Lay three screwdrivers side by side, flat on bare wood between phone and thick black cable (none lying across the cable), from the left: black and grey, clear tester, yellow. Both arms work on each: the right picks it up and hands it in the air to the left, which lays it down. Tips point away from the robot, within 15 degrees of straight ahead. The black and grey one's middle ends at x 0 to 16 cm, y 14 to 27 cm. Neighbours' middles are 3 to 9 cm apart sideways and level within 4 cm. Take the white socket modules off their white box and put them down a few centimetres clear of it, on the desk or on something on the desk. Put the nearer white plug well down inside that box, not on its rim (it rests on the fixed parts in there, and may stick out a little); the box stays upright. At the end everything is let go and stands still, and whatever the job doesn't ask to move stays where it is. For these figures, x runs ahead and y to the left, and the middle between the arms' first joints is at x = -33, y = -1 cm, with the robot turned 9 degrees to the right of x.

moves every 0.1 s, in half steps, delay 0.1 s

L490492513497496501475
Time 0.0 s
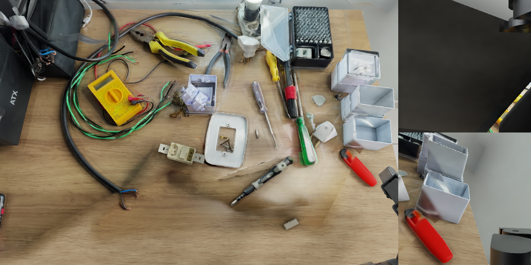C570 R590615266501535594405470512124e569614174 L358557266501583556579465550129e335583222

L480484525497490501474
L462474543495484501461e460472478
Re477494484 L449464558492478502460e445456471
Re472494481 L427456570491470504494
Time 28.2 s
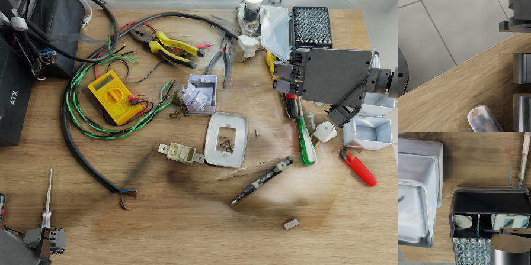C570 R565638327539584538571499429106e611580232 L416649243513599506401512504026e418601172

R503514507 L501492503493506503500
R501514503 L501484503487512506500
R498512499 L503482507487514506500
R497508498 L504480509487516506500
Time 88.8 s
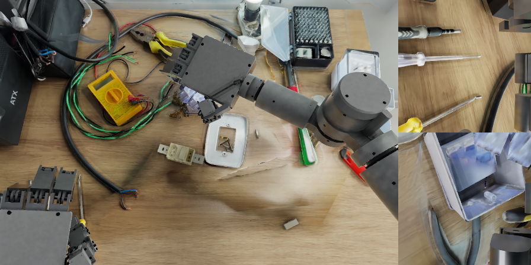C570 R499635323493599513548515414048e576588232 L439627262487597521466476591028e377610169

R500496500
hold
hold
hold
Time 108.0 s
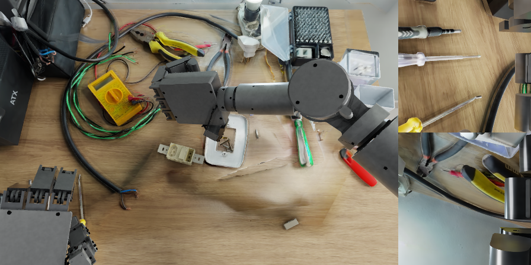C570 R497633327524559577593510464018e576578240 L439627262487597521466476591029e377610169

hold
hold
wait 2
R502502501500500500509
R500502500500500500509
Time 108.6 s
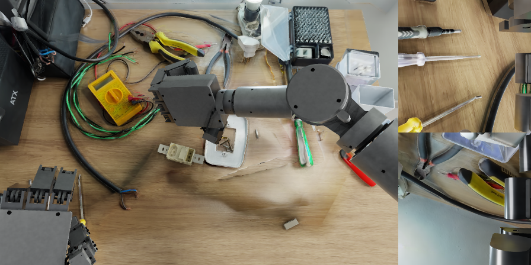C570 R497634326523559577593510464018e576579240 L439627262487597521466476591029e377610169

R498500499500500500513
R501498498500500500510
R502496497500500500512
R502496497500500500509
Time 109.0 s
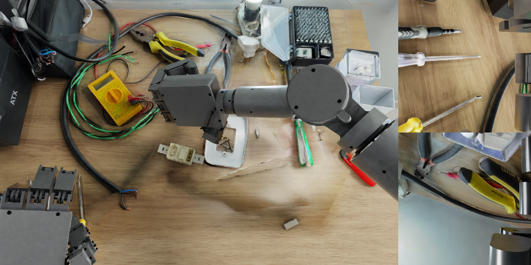C570 R497633326523559577593510464030e576579240 L439627262487597521466476591029e377610169

hold
hold
R498486499
R498470496
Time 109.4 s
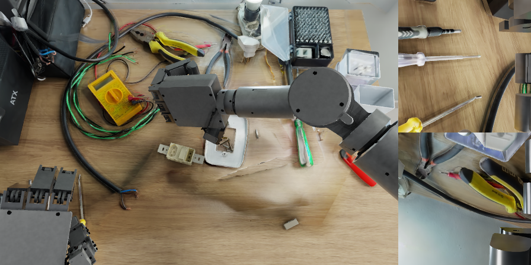C570 R497633325523560577593510464035e578579240 L439627262487597521466476591029e377610169

R497460489497500501500
R499456483493500503500
R496474465481502507500
R494496447469504512500
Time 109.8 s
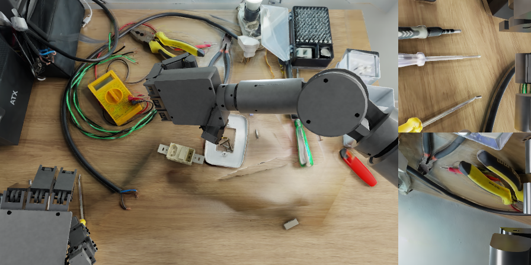C570 R496625322523565573592510462035e582579241 L439627262487597521466476591029e377610169

R491504441464504513500
R491508438461504514500
R491504453472502511500
R495504469481502507500
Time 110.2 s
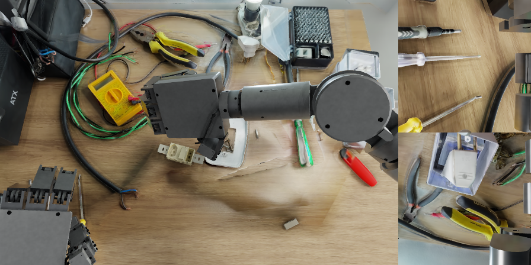C570 R494625309518583553590508457035e585580240 L439627262487597521466476591029e377610169

R498502485491502504500
hold
hold
hold
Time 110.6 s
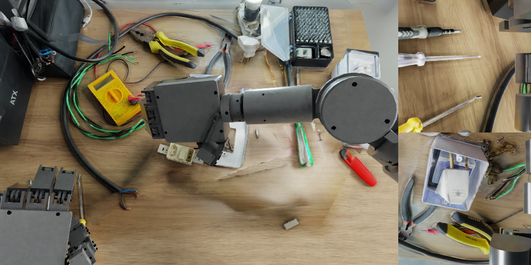C570 R494626306516587547589508456035e586581239 L439627262487597521466476591029e377610169

hold
hold
hold
hold
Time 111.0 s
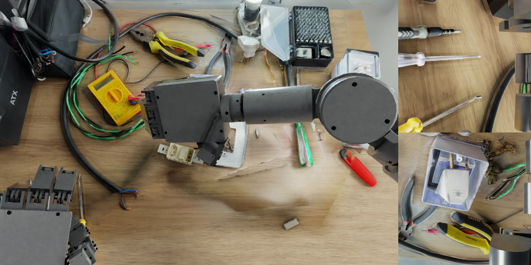C570 R494626306516587547589508456035e586581239 L439627262487597521466476591029e377610169

hold
hold
hold
hold
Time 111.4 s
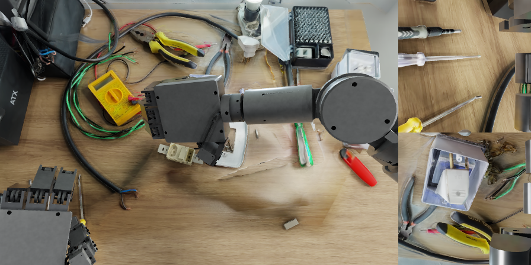C570 R494626306516587547589508456035e586581239 L439627262487597521466476591029e377610169

hold
hold
hold
hold
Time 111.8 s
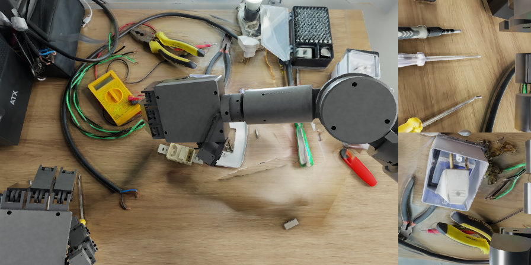C570 R494626306516587547589508456035e586581239 L439627262487597521466476591029e377610169

done
